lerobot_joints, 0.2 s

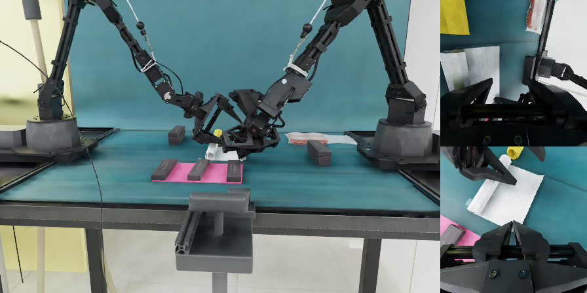R joints 20 27 25 -63 54 130, 5 -50 15, 65 32 -69, 45 -89 0, 0. L joints 11 20 37 1 -28 -90, 88 -25 61, 15 -85 -51, 8 -50 86, 66. Camera -936 -62 265, 97 7 -23, 7 -100 0
{"right_j1.pos": 19.8, "right_j2.pos": 26.8, "right_j3.pos": 24.8, "right_j4.pos": -63.1, "right_j5.pos": 53.5, "right_j6.pos": 129.8, "right_grip.pos": 0, "left_j1.pos": 10.6, "left_j2.pos": 19.5, "left_j3.pos": 37.3, "left_j4.pos": 0.7, "left_j5.pos": -27.8, "left_j6.pos": -90.1, "left_grip.pos": 97}

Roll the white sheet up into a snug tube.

{"right_j1.pos": 19.4, "right_j2.pos": 27.7, "right_j3.pos": 24.8, "right_j4.pos": -62.5, "right_j5.pos": 53.0, "right_j6.pos": 129.8, "right_grip.pos": 0, "left_j1.pos": 10.3, "left_j2.pos": 21.4, "left_j3.pos": 32.6, "left_j4.pos": 0.4, "left_j5.pos": -21.3, "left_j6.pos": -89.6, "left_grip.pos": 99}
